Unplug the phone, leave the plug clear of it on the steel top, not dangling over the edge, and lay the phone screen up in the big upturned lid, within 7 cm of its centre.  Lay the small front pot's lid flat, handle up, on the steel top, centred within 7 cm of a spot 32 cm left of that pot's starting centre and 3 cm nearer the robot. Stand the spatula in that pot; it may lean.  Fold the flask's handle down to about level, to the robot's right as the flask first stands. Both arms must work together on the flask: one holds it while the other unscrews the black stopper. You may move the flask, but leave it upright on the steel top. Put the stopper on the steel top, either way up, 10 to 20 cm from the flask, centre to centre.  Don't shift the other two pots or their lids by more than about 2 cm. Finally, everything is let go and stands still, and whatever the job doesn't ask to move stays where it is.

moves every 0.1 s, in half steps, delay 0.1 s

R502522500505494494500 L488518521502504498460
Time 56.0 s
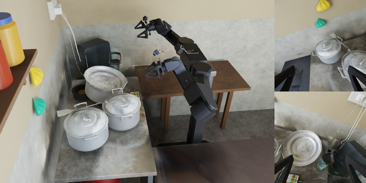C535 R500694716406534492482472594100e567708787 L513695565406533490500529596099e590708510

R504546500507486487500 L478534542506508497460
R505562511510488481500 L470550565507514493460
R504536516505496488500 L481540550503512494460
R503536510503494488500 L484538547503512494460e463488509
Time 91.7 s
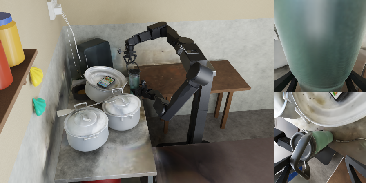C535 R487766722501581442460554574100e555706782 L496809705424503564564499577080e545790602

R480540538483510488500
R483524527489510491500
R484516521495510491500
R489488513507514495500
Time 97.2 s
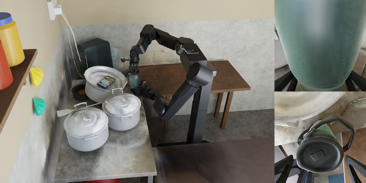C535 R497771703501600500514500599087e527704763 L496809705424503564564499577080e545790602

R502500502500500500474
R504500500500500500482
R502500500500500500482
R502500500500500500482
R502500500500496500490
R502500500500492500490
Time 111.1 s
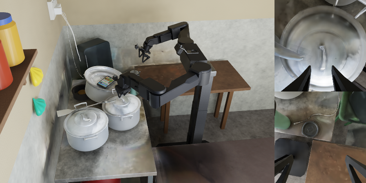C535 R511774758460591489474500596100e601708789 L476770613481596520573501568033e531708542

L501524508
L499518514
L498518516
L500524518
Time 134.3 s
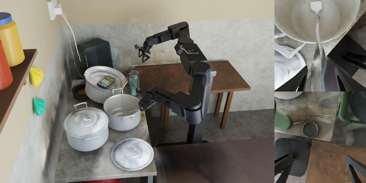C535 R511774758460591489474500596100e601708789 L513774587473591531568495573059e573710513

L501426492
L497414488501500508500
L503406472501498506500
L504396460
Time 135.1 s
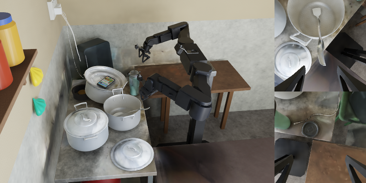C535 R511774758460591489474500596100e601708789 L513743579472591531570497572059e584704511

L501492490
L503494492
L503494492
L503494492
L503494494
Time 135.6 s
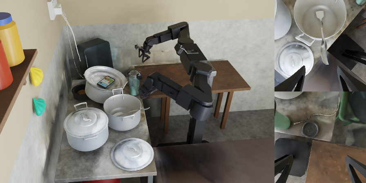C535 R511774758460591489474500596100e601708789 L513742578471591531569497572059e585704511

L502496498
hold
hold
hold
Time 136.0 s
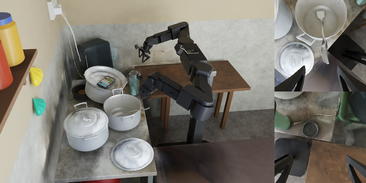C535 R511774758460591489474500596100e601708789 L513742578471590531569497573059e586704511

hold
hold
hold
hold
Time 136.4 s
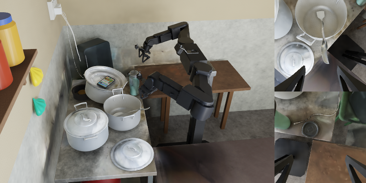C535 R511774758460591489474500596100e601708789 L513742577471590531568497573059e586703511

hold
hold
hold
hold
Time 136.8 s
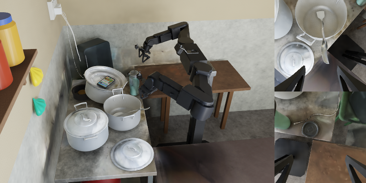C535 R511774758460591489474500596100e601708789 L513742577471590531568497573059e586703511

hold
hold
hold
hold
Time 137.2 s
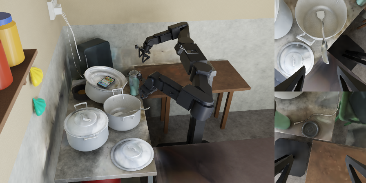C535 R511774758460591489474500596100e601708789 L513742577471590531568497573059e586704511

done
